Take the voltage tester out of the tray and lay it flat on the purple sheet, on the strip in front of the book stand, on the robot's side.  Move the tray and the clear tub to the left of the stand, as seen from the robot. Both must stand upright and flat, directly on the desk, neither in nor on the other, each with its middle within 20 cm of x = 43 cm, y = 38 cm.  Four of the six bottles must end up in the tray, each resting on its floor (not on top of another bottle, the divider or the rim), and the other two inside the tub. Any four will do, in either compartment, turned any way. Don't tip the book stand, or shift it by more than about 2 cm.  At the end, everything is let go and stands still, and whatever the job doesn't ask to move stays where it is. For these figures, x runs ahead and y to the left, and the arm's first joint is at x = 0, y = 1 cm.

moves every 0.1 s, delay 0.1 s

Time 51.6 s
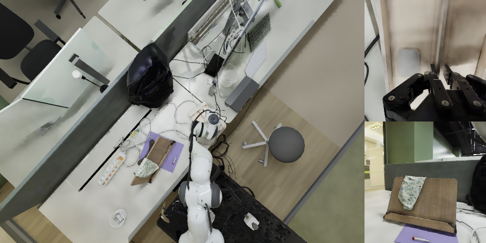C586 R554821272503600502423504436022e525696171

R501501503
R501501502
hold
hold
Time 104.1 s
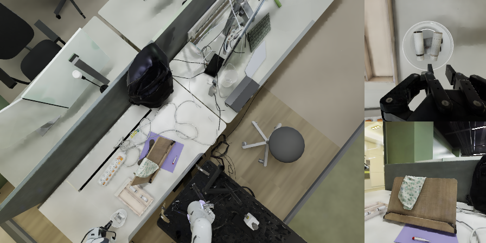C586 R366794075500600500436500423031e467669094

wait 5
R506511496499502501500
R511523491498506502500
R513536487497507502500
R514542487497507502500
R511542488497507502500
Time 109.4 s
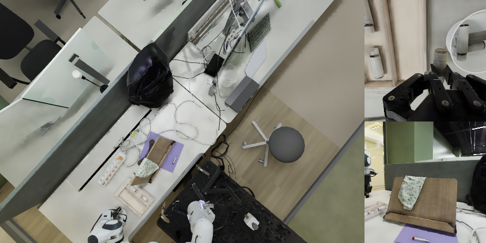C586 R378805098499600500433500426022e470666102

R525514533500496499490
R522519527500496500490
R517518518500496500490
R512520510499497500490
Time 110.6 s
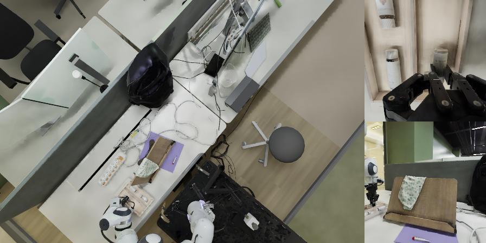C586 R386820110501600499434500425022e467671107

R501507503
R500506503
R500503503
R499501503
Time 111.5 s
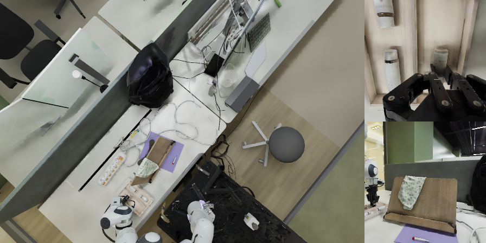C586 R386823111501600500435500424022e466673107

R500498501
hold
hold
hold
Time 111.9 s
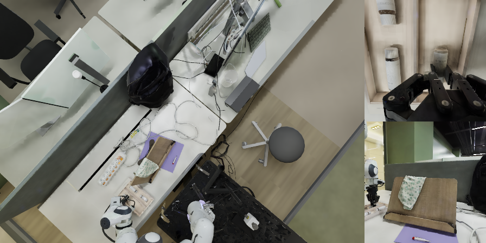C586 R386822111501600500436501423022e466673107

hold
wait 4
R501498500500500500514
R501498500500500500510
R501498500500500500510
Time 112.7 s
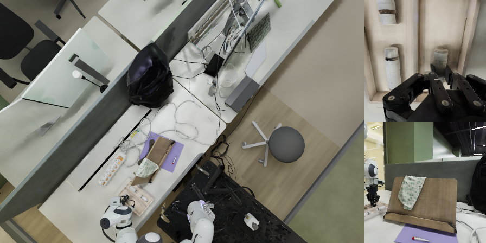C586 R386822111501600500436501423022e466673107

R502498500
R503496500
R503494500
R504482500
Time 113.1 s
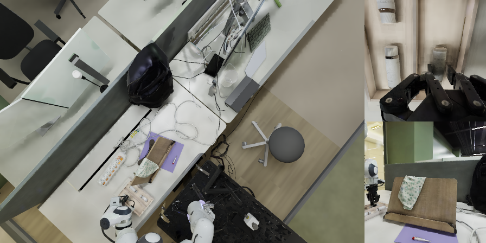C586 R385821111500600500436500423032e466672107

R504470499
R505459497
R505452494
R503452485
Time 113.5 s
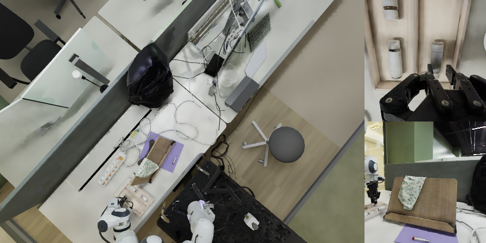C586 R384814112499600502436500423032e469668106

R501455477498501498500
R497464468497501498500
R493472462497501498500
R489481457498502497500
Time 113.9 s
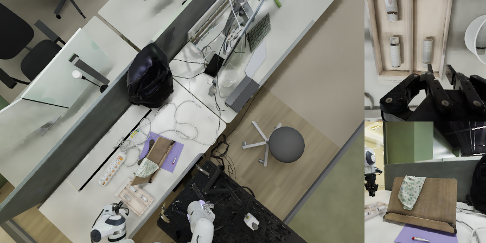C586 R382801107498600502438500422032e475662103

R484488455498503497500
R481492454498503497500
R478495454498503498500
R478498457498503498500
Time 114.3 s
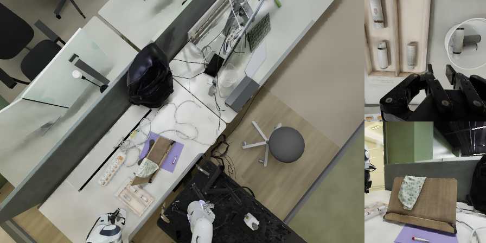C586 R378795095498600502439500421032e475661099

R479502462498504498500
R481504468498504497500
R486506479498504497500
R487506483498503497500
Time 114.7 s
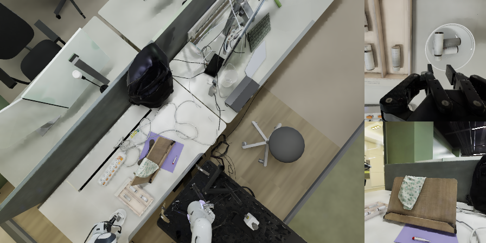C586 R373793084498600502438500421032e473663095

R489505484498503497500
R489505484498503497500
R490505483498503497500
R491505484498503498500
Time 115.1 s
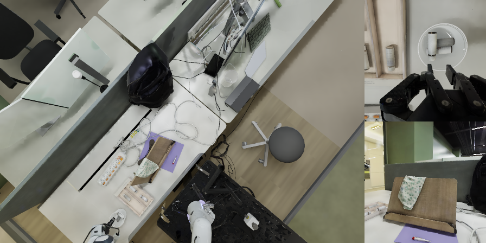C586 R370793081498600501438500421032e472664094

R492505485498503498500
R493505486498503498500
R493505486499503497500
R495505489499503497500
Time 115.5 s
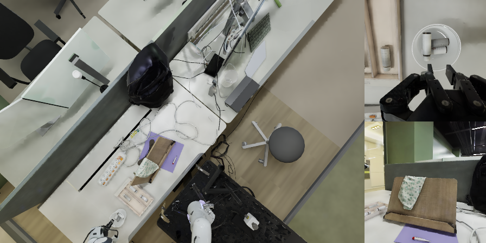C586 R369792078498600501438500421032e471665093

R496506491499503497500
R497507494499503497500
R497507496499503497500
R497507496499503498500
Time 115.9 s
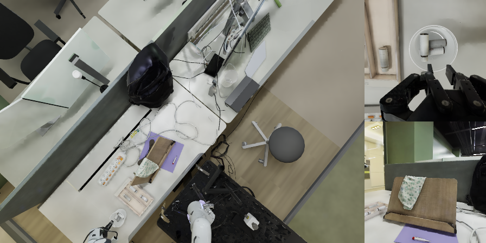C586 R368792077498600501438500421032e470666093

R497506496499503498500
R498506496499502498500
R498504496
R498502498
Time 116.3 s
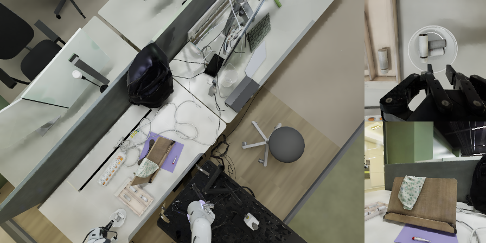C586 R368793076500600501437501423032e469667093

hold
hold
R501499501
R502499501
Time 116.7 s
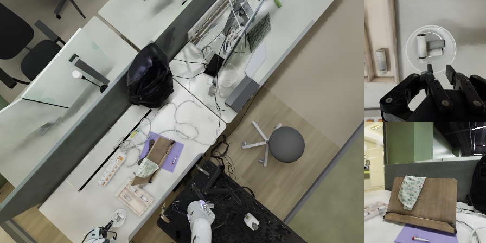C586 R367794075500600501436501423032e468668093

R502499500
R502499500
R502499500
R502499500
R502499500
R502499500
R510510503501498499500
R518522506502497498500
R524533508503495498500
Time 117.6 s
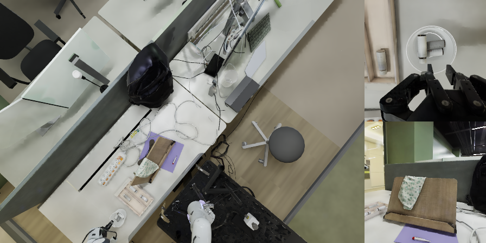C586 R368795075501600500436501423032e468668093

R522538510504494498500
R514531509503494500500
R506529508502495501500
R501527506502496503500
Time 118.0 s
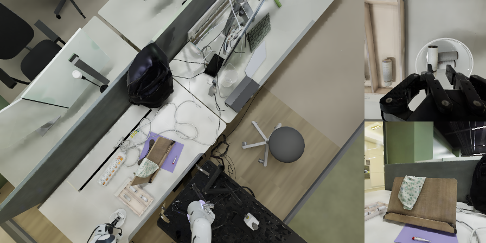C586 R376804077506600503439506421032e467669093

R498525506502497503500
R498524505502497503500
R497521504502498503500
R496518504502498503500
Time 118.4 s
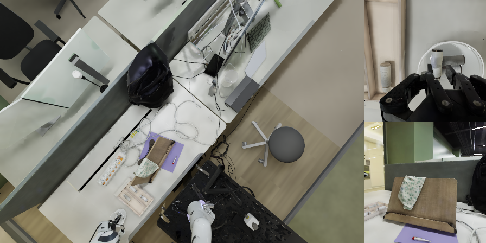C586 R377810078506600503440506421032e465672093

R496516503502498503500
R495514503502498503500
R495514503502498503500
R495514503502498503500
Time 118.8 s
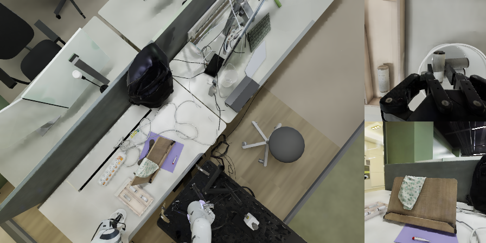C586 R378814078506600503440506420032e464673093

R494511503502498503500
R494509503502498503500
R494507504502498503500
R493505504502498503500
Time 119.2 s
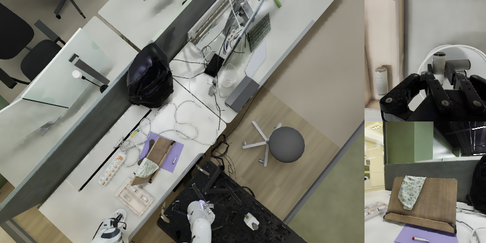C586 R378816078506600502440506420032e463674093

R494505504502498503500
R494505504502498503500
R495504502502499502500
R497503501
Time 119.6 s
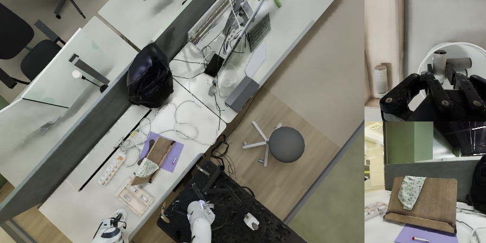C586 R377816079505600504441506420032e463675093

R498501500
R498500500
hold
hold
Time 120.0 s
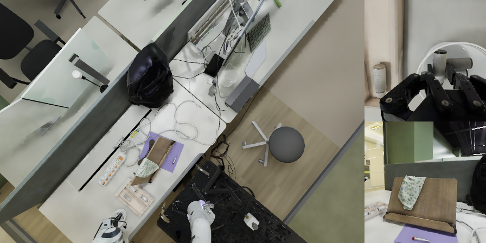C586 R376817079504600505441506419032e463675092

hold
hold
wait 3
R500500499500500500468
R500500499500500500468
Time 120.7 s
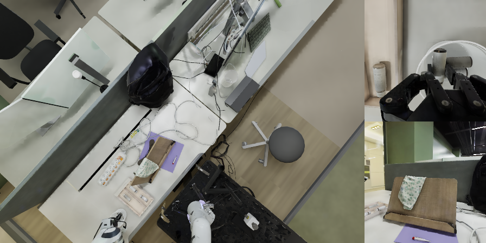C586 R376817079503600505441506420031e463675092

R500499499499500500471
R501499499499500500477
R501489499499500500477
R501479499499500500478
R501465499
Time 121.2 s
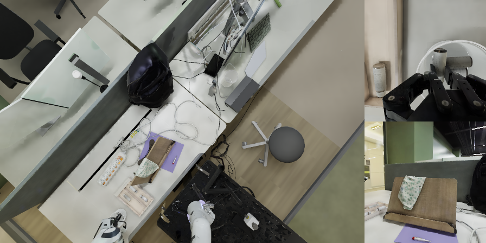C586 R376817079503600505441506420022e463675092

R502453499499501500490
R512448502498501500490
R522448505497502499490
R538464511497502499490
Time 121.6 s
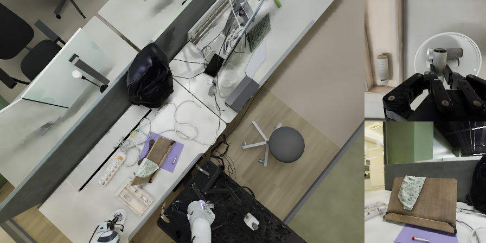C586 R373807079501600505440504420022e466670092

R551479515497502498490
R558493518497501499490
R559500517496501500490
R558502517496500501490
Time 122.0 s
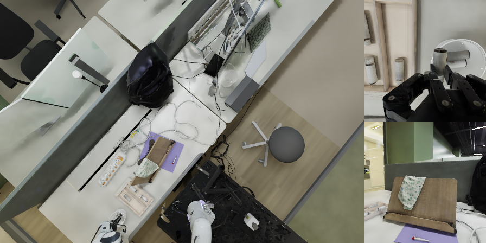C586 R382802084502600504437504422022e473663094

R557502517496500501490
R555504517497500501490
R553507516497500502490
R546515514497500502490
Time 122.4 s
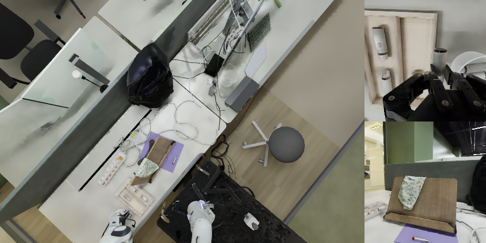C586 R396806089502600502436503423022e477659096

R538520512497500502490
R528516509
R519517506
R512517504
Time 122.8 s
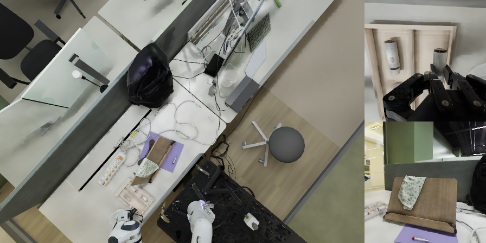C586 R405812092501600501435501424022e478658098

R508517503
R506516504
R505514504
R504509503
